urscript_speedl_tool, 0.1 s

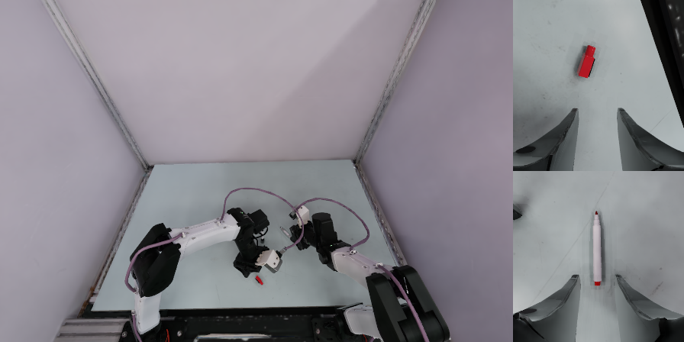R 126 811 394, -51 59 63, 78 0 63, 34. L -50 803 259, 30 86 -42, -46 -26 -85, 35. Camera 864, -3 74 68, 100 3 0

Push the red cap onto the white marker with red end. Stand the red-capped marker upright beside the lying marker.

speedl(in_tool([0.009, 0.003, -0.005, 0.01, 0.05, -0.07]), a=5) # right
rq_move(159) # right
speedl(in_tool([0.003, 0.005, 0.024, -0.01, -0.02, 0.53]), a=5) # left
rq_move(154) # left
